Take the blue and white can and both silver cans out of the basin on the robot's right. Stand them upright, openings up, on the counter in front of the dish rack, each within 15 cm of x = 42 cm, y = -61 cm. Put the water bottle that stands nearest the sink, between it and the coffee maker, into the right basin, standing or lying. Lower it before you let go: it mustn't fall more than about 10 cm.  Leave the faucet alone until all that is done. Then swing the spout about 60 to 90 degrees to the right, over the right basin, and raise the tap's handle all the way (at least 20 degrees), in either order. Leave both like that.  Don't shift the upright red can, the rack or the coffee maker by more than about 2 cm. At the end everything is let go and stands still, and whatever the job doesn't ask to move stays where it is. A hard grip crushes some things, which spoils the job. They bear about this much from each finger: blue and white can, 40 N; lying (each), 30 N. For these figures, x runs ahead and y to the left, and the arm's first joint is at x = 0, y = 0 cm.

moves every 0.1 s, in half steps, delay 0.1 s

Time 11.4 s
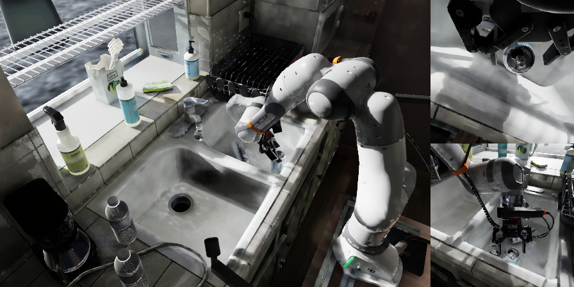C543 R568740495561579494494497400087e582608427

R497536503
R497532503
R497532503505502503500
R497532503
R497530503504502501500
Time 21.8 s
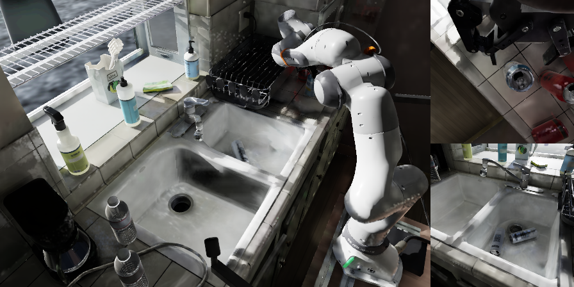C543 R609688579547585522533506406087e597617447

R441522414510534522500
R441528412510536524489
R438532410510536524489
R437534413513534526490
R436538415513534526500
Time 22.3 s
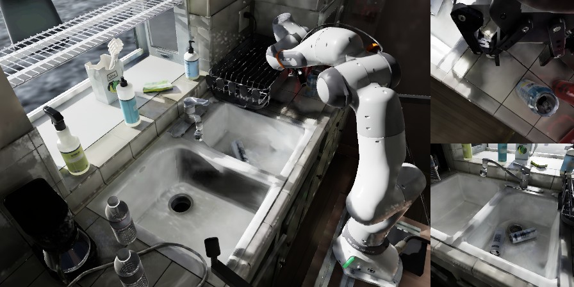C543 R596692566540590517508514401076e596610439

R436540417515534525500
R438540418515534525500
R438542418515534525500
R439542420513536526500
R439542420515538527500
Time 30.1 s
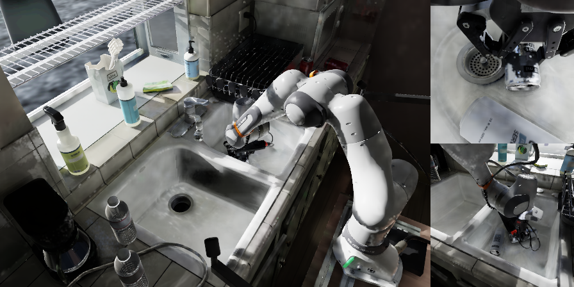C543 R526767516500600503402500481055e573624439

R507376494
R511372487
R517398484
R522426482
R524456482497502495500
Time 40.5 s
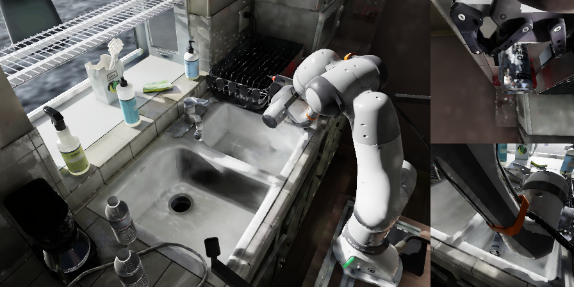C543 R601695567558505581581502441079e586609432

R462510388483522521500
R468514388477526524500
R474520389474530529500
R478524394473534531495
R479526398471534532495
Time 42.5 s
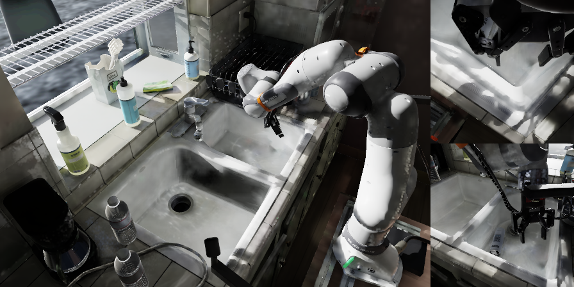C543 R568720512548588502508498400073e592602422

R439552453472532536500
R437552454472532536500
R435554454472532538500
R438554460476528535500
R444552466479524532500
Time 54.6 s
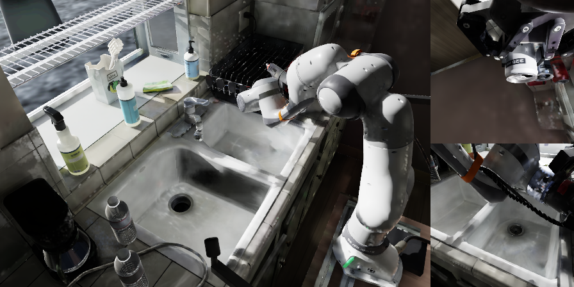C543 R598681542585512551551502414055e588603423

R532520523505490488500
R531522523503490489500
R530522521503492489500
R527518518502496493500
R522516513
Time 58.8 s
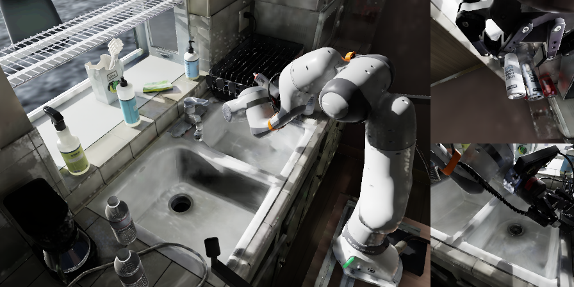C543 R580689529581523554553510416059e587602418

R440480418489516532500
R440480416489516532500
R440480416488516534500
R445482419489514532500
R445482419489514530500
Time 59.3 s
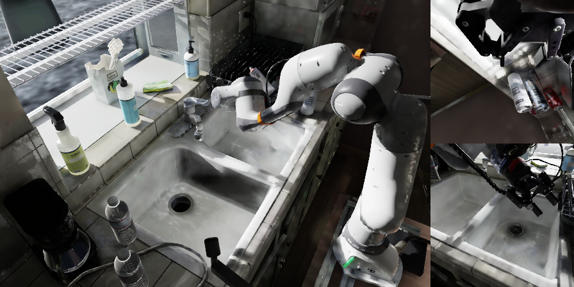C543 R565686516576546546543518411060e591599412

R444482417489514530500
R444482415491514529500
R441482414491514529500
R439482412491514531500
R441482412491516529500
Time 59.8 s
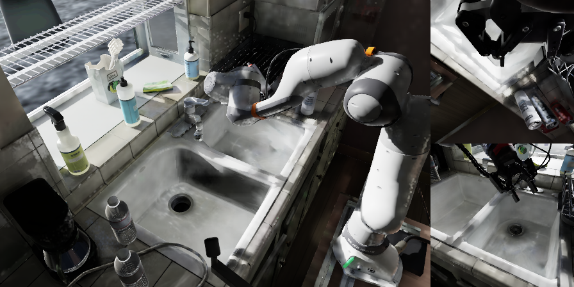C543 R553683504567563539534521408060e595596408

R441482412491514529500
R441482412490514527500
R441482414492514525500
R439482414491512523500
R439482412491512521500
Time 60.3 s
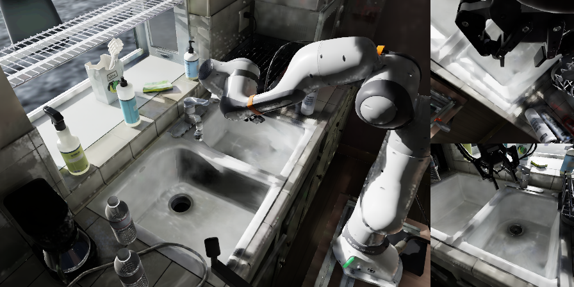C543 R540680491555577533525522406060e598595404

R441482414491510521500
R441482414491510521500
R441482414491510521500
R441482414490510519500
R439482414492510518500
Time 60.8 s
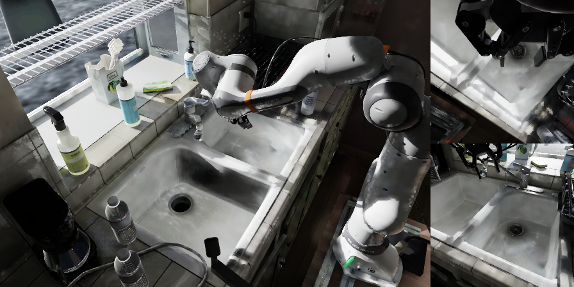C543 R527677478543586528518522404060e600594402

R438482415492510518500
R438484417492510518500
R438484417493508520500
R436484417491508521500
R436484417491508521500
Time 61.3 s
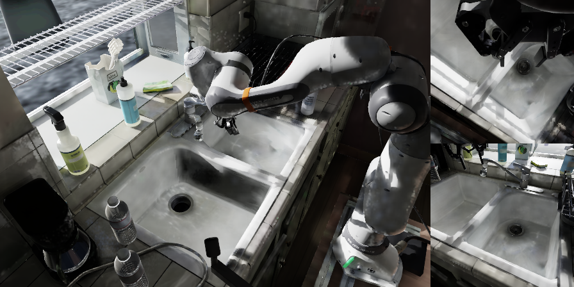C543 R514673465533591524512521403060e600593399

R436484417491508521500
R434484417493508520500
R437486419492508518500
R437486419492506518500
R434486417492506518500
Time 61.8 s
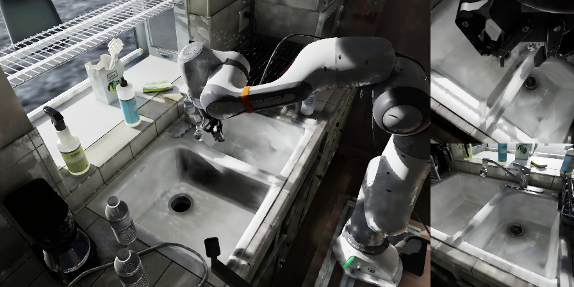C543 R503670453521596521507519402060e600593398

R435486419492506518500
R435486419492508518500
R434488417490508519500
R435490419490508519500
R433490420490506519500
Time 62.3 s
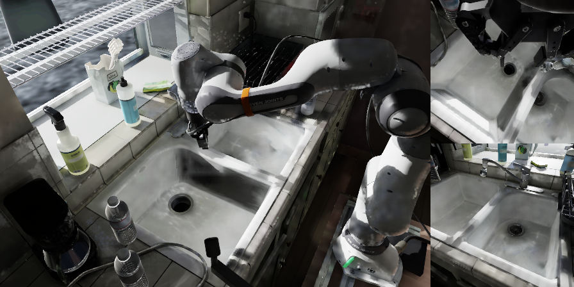C543 R489665439507598517503517402060e600593396

R431492420492506516500
R431492420492506516500
R428494419492508516500
R426496419490508517500
R427498421489506515500
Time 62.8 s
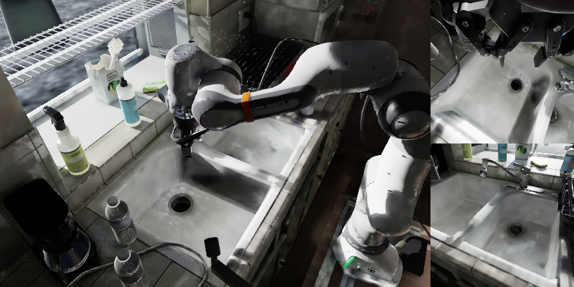C543 R476662426494599515498515401060e599593395

R425498422489506515500
R425498422489506515500
R422500420489506515500
R438502435492506510500
R438504433492506510500
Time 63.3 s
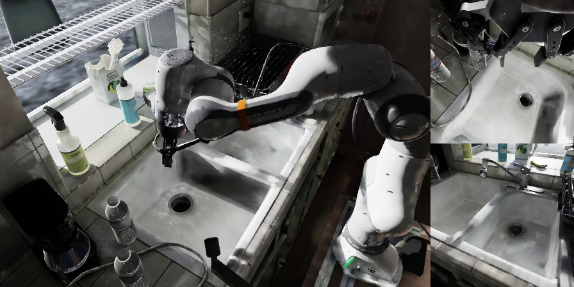C543 R463659414482598512495511401060e595594394

R434504432491506513500
R428502425491506515500
R441506436492504510500
R438508435492504510500
R433508436493506512500
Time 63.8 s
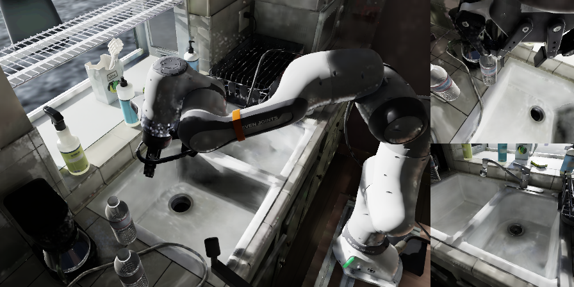C543 R453657404473596510492508401060e591595394

R425510432493506514500
R438512441494506510500
R441518447496504507500
R445520454498504507500
R447520460498504507500
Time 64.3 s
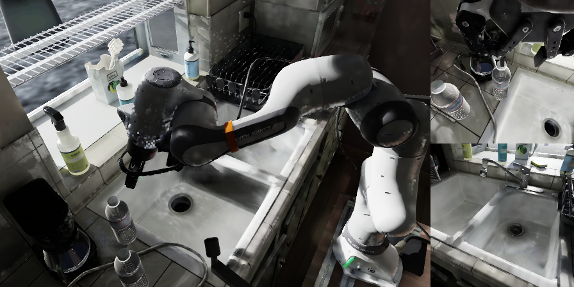C543 R441657393463593507490503401060e585598393

R454522464497504505500
R461520468
R467520473499504502500
R476516477
R479520481
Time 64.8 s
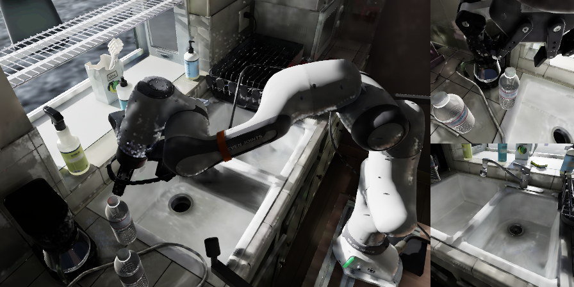C543 R435658388459591506489501401060e581600393

R484522483
R482526484
R482528484
R482528484500502498500
R486524487
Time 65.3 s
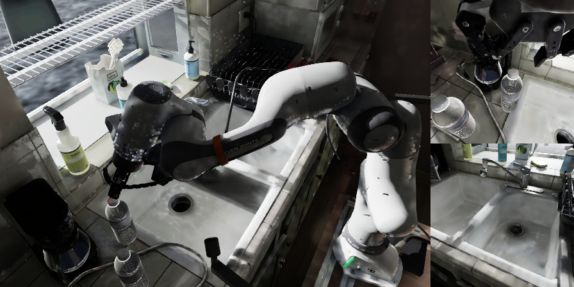C543 R432659387458590506488501401060e579601392

R491520488
R493516489
R495514489
R495514489
R498514490
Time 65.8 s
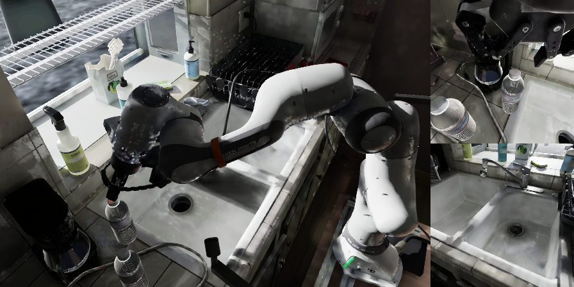C543 R431660386457590506488501401060e578601392

R499510494
R500506500
R503500503
R505498505
R507498504
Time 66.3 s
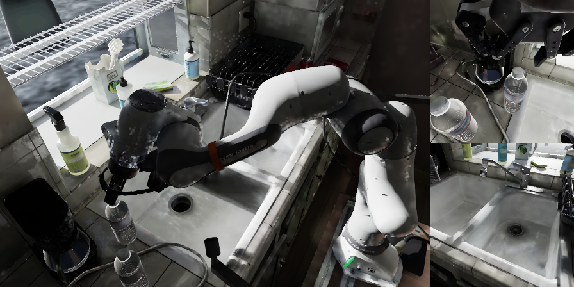C543 R430662385458590506487501401060e576602392

R505498503
R504500501
R504500499
hold
hold
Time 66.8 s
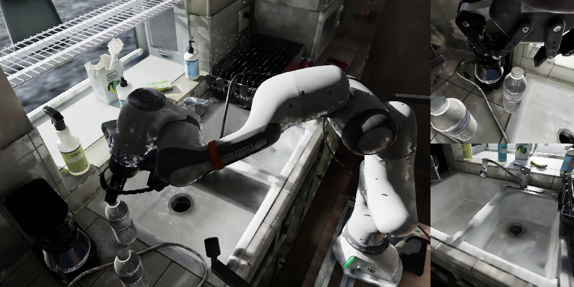C543 R430662385458591506487501401060e576602392

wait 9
R497516505
R492532508498502500500
R485546508
R479552505
R474552502
R471546501
R473534500497500505500
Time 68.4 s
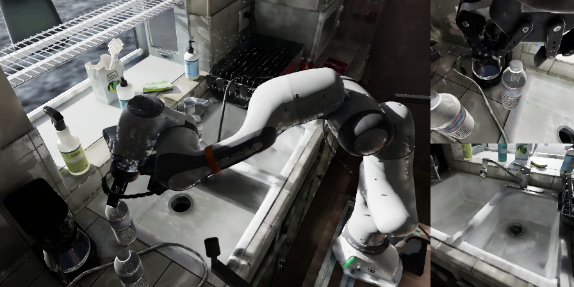C543 R429668387460592506487501401060e575603393

R475528500497500505500
R477522499497500505500
R477522499498500507500
R477522499498500507500
R477522499
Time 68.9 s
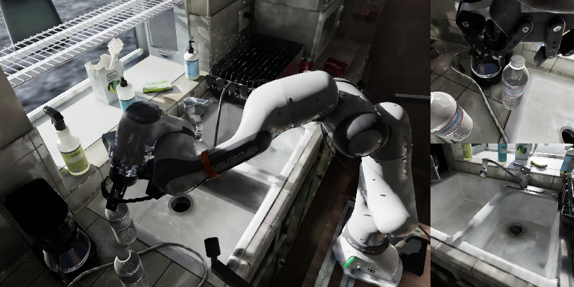C543 R428672387460592506487500401060e573604393

R480522501
R482518500
R484514500
R485510499
R485508499
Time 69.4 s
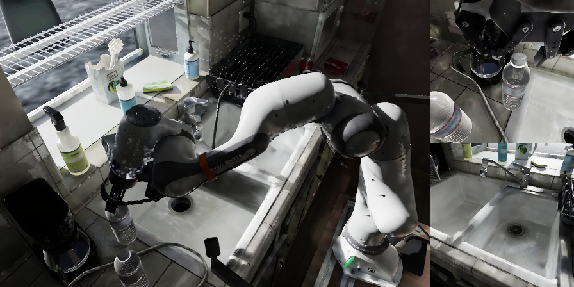C543 R427674387460591505487500401060e572605393

R488508501499502502460
R492506502500502502460
R494502501500500500460
R496498501500500500461
R498496500500500500470
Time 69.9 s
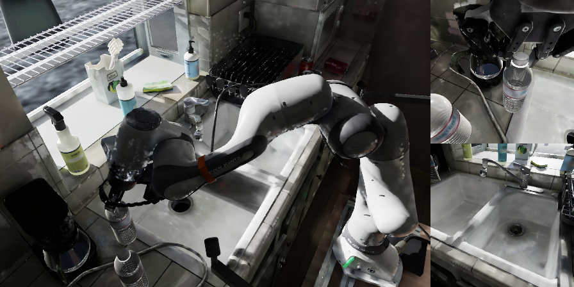C543 R425676387458591505486500401035e571606393

R502502501500500498477
R504506501500500498479
R504504501500500498479
R504504501500500498479
R504504501
R504504501
R504504501
R504504501
R504504501
R504504499
R504504499
R504504499
R504504499
R504504499
R504504499
R504504499
R515486509
R523468519
R545460538
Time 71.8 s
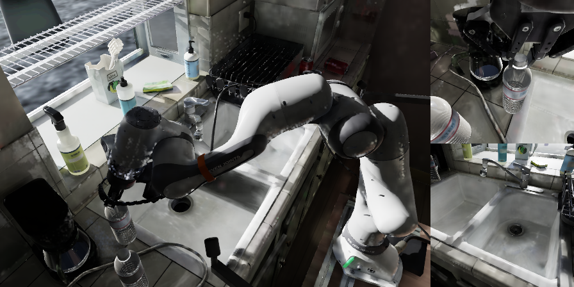C543 R425675387458591505486499401029e571605393

R558452551502498500490
R573448560
R581450560502498501490
R585454559
R585460559503498503490
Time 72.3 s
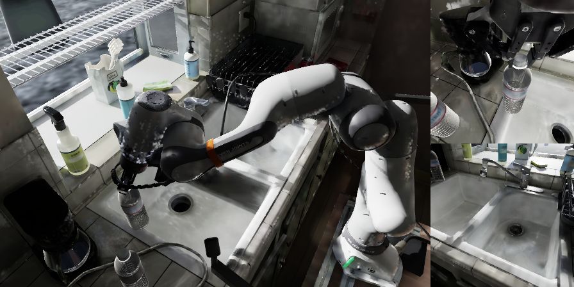C543 R434671398461592507485501401029e578601395

R585464561
R583466562503498505490
R580468565503498505490
R578468563504498507490
R573468562504498507490
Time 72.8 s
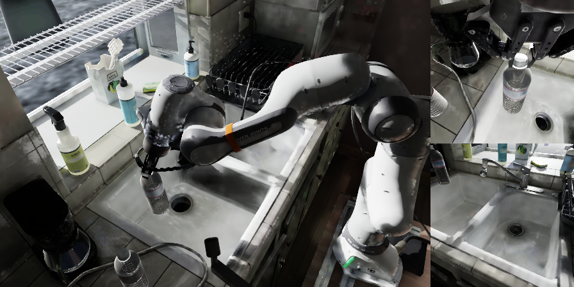C543 R448669411464593509484503401029e590596395

R573468562504498509490
R572470565504498509490
R569470563504498509490
R570470565504498509490
R570470565505498511490
